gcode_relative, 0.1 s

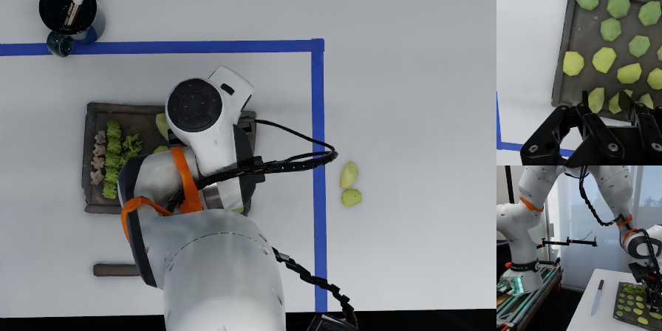R 582 10 63, 0 -1 -100, -1 100 -1, 48. Camera 450 -32 1117, 7 -1 -100, -15 -99 0

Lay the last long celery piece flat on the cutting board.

G91 G1 X-0.3 Y0.0 Z-0.5 A0.0 B0.0 C0.0 S48.4
